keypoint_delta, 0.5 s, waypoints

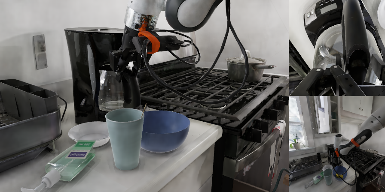R -59 165 756, -26 91 33, -80 -1 -61, 51. Camera 334, 0 29 96, 100 2 0

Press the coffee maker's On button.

R557452507487505487513508473
